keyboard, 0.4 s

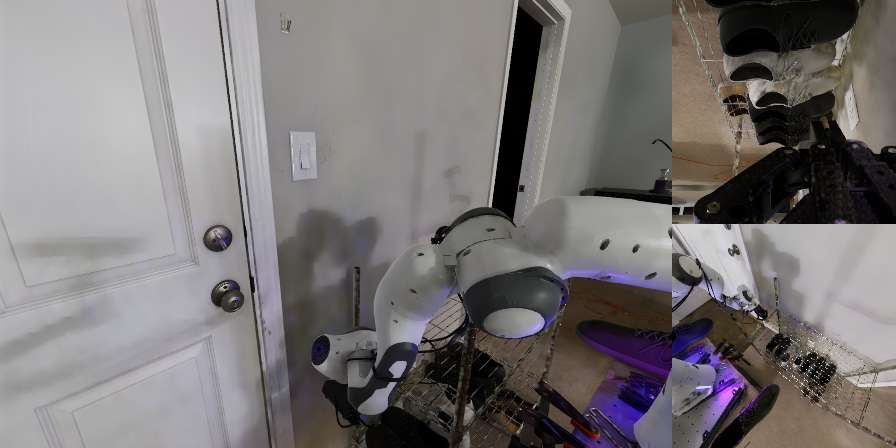R 122 729 685, 51 76 40, -61 0 79, 5. Camera 533, -1 27 96, 100 3 0

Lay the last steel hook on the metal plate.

> a4 r24 s4 x5
